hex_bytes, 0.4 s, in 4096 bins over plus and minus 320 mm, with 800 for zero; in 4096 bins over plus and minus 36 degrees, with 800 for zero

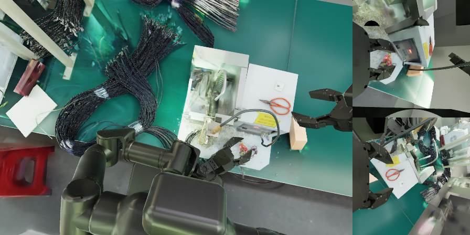R 415 737 193, -43 80 42, 70 0 72, 90. L 278 932 67, 76 47 44, 53 -7 -84, 51. Camera 992, 0 98 20, 100 0 0

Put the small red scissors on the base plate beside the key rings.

8008008008008008002B58017FD7F77FA7EE7F062B
